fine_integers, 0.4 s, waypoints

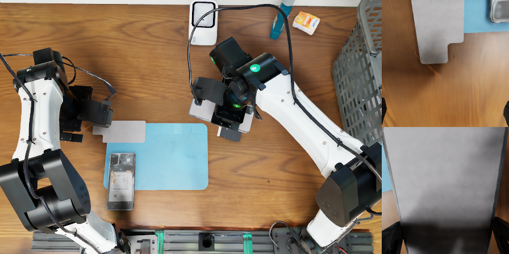R 327 -35 158, 9 19 -98, 95 -31 3, 76. L 331 337 115, -2 -1 -100, -99 14 1, 98. Camera 41 60 919, 31 -1 -95, -5 -100 0
32700,-3528,15838,-24500,-17784,-2862,7561,33061,33727,11506,20536,-23577,-89,9762

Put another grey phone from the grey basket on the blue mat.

32117,7785,6741,-23395,-20156,-780,6160,33059,33732,11507,20551,-23586,-111,9758
